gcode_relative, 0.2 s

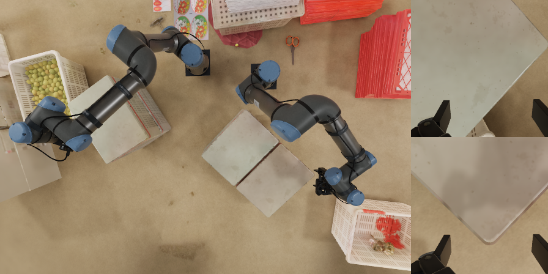R -529 -640 282, -5 24 -97, 97 25 1, 87. L -520 613 629, -14 -8 -99, -99 3 13, 88. Camera -242 -56 1617, -15 8 -99, 21 -97 -11

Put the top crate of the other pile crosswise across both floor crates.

T1 G91 G1 X0.0 Y0.0 Z0.0 A0.0 B0.0 C0.0 S87.6
T2 G91 G1 X31.0 Y80.6 Z-40.3 A-0.3 B-0.8 C-0.4 S87.3
